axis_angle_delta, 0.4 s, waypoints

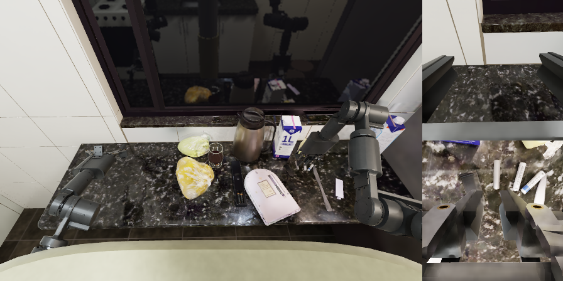R 628 -396 81, 17 0 -99, -1 -100 0, 17. L 651 403 161, 91 3 -40, 3 -100 0, 78. Base. Camera 118 -2 795, 67 0 -75, 0 -100 0

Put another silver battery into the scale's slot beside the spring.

right position: 1.1 -0.6 -1.4; rotation: -0.03 -0.08 -1.00 1.1; gripper: 1.9
left position: 0.0 0.0 0.0; rotation: 0.66 0.75 0.03 0.1
base: 0.0 0.0 0.0
